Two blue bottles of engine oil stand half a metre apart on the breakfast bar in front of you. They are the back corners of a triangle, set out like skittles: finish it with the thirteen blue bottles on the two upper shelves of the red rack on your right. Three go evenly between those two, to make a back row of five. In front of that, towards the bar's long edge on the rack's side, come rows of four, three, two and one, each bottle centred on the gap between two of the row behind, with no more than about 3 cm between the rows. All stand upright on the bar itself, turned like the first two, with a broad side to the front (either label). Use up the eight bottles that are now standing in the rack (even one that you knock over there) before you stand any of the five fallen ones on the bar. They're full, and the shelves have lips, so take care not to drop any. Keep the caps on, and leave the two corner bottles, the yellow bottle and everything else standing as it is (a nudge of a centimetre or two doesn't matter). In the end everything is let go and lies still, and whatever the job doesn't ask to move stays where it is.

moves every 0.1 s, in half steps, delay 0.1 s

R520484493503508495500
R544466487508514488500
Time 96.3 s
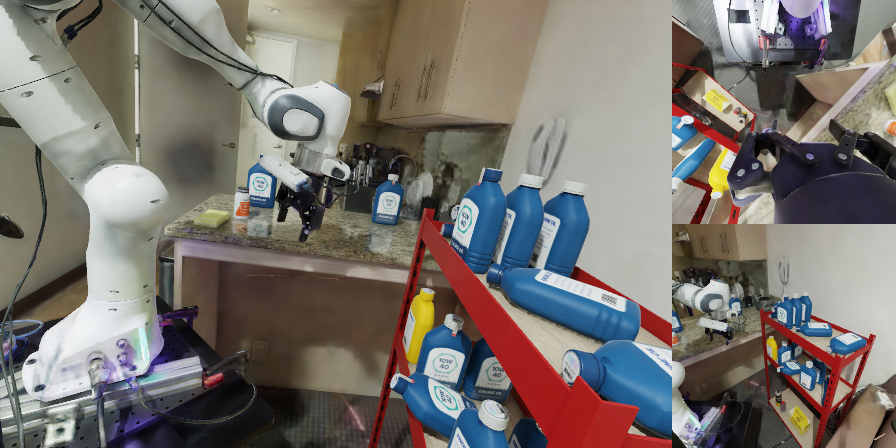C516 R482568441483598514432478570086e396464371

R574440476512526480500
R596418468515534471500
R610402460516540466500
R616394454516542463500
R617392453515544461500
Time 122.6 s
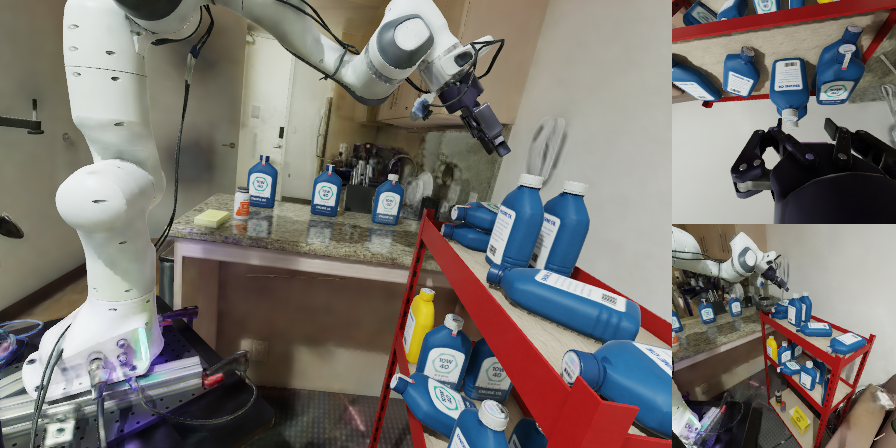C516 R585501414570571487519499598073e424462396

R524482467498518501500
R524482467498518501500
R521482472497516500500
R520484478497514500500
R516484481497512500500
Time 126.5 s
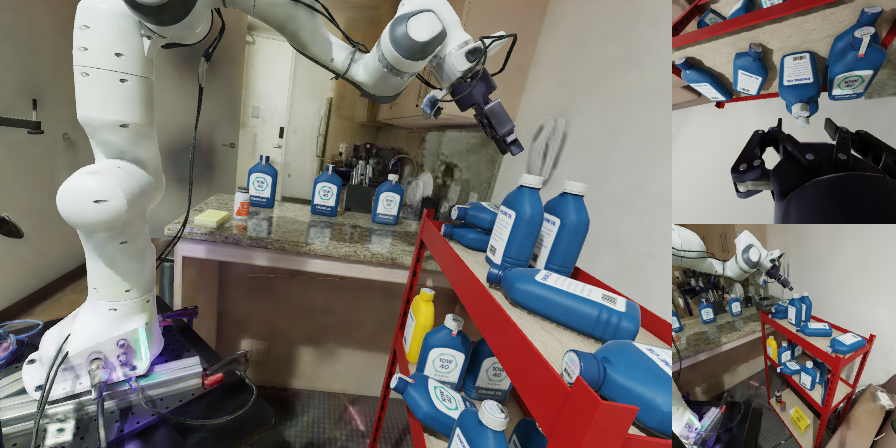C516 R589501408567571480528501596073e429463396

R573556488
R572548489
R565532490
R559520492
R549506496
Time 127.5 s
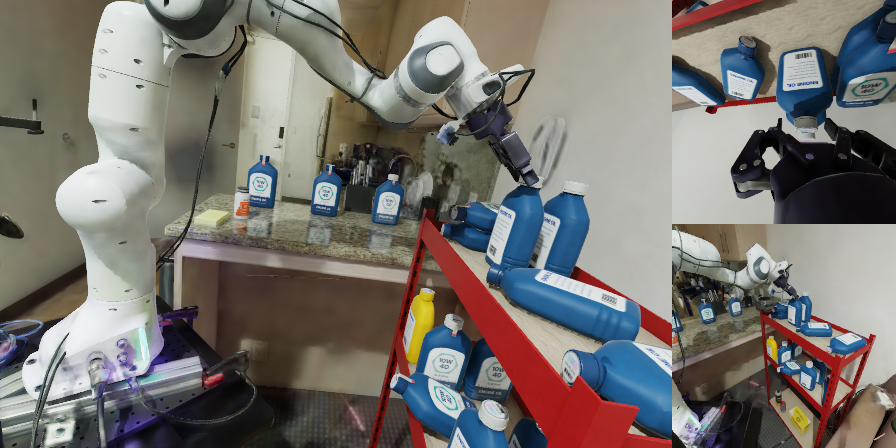C516 R598512406567572480527501596072e438466397

R520500499502500499460
R511502501502500499460
R503500503500500500460
R497502503501500502460
R494502500501500502460
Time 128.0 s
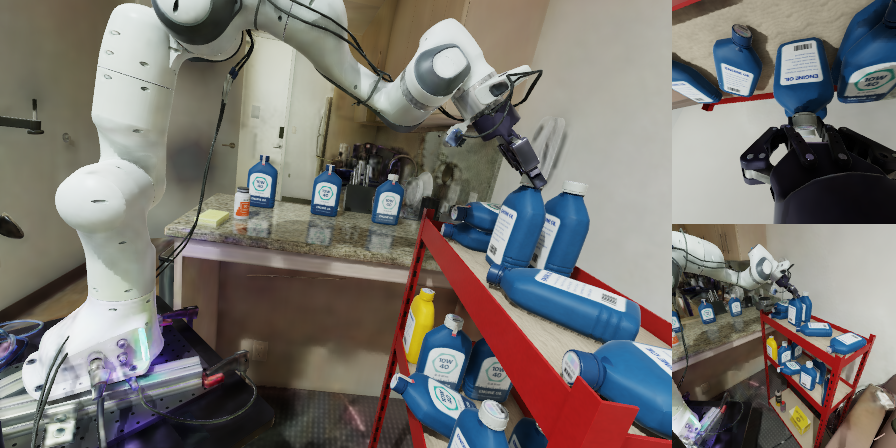C516 R602512405568570480527500596041e441467398

R494502500501500502460
R494502500501500502460
R494502500
R494502500
R494502500
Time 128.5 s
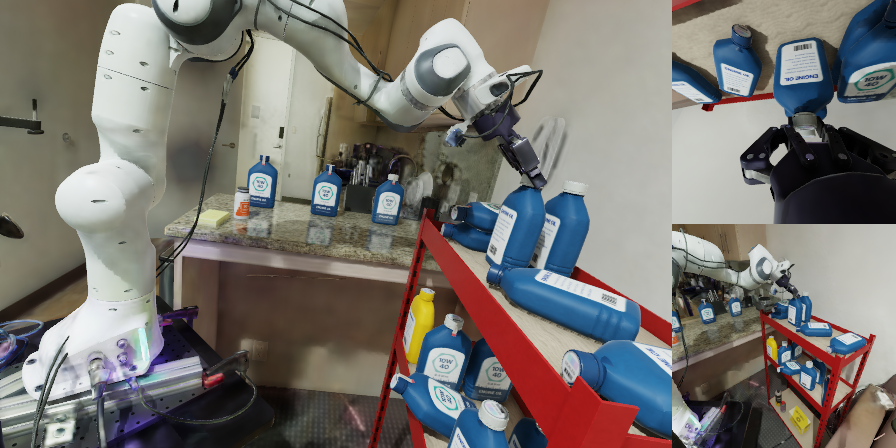C516 R602512405568570481527500596041e441467398

R494502500
R494488500
R496472501
R496446501
R496420501
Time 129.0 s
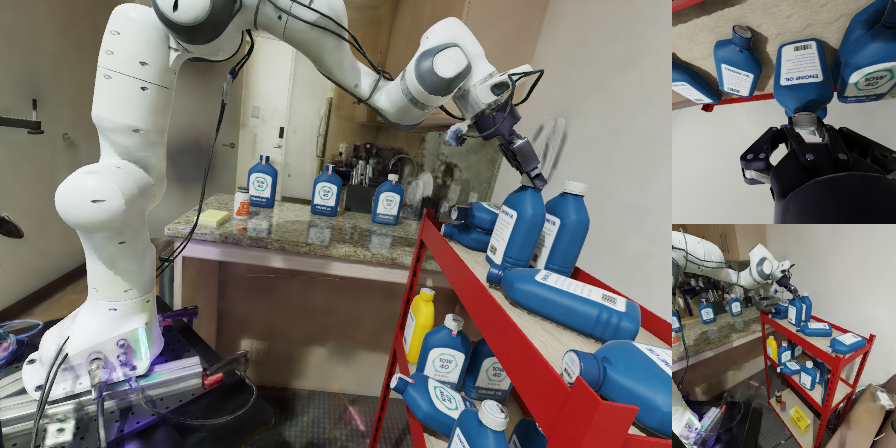C516 R601512405567572481527500596041e441467398

R497386503
R503356503
R504372502498500491490
R504400502498500491490
R504432502498500494490
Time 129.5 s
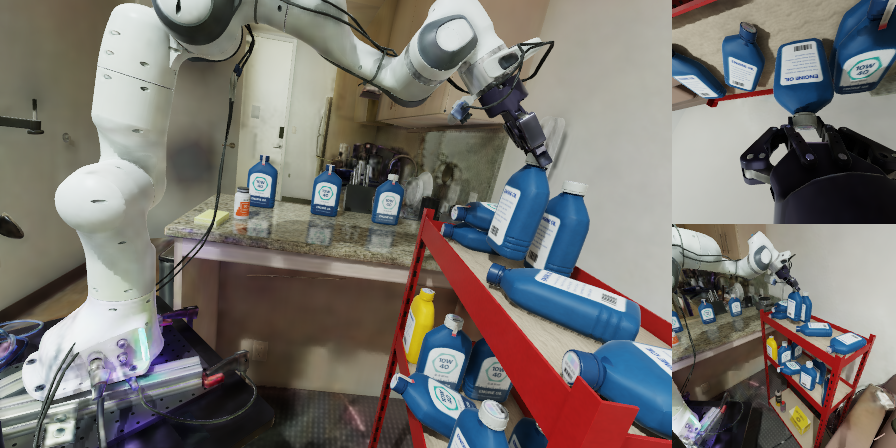C516 R601500405566573481528500596041e441467398

R503452503498500494490
R504456502498500494490
R505454503498498491490
R505458503498498494490
R503468503
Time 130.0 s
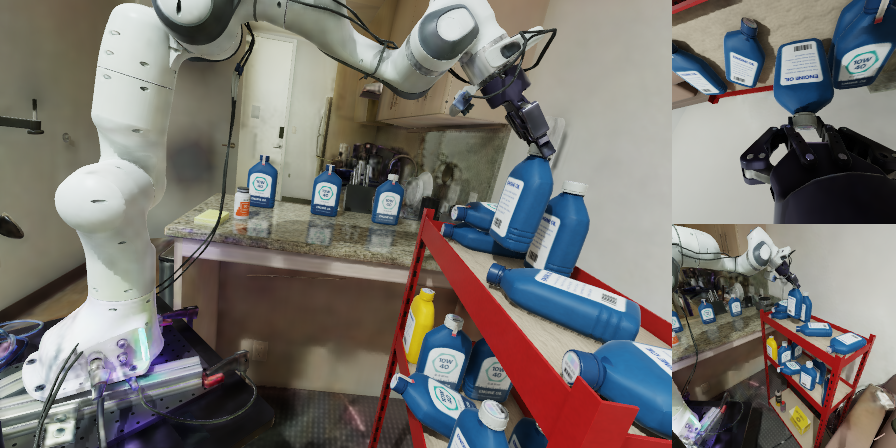C516 R601495405567572481527500596041e441467398

R501482502
R500494500
R500502497
R499506496
R500504494
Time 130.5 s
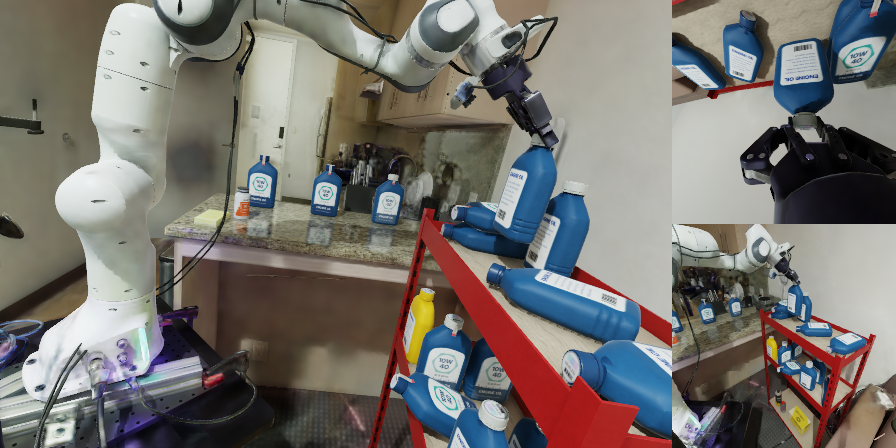C516 R601493406568571481527500596041e441467398

R500504497
R500504497
R500504500
hold
hold
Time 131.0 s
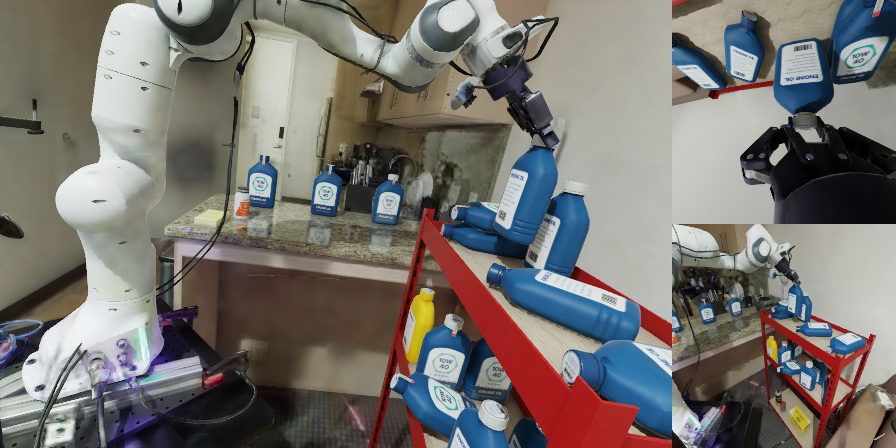C516 R601493405567571481527500596041e440467398

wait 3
R471498496499498496490
R440496494498494494490
R438494495499494493490
R414492497500490494490
R399492502502486493490
